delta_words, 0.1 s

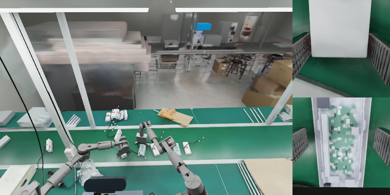R -36 1219 905, 2 99 10, 98 0 -17, 73. L -209 1222 811, -9 98 19, 90 0 44, 61. Camera 1229, 0 57 82, 100 0 0

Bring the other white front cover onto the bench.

R right 1 down 9 near 1 tipaway 0 open 1 L right 1 down 2 tipaway 0 close 10
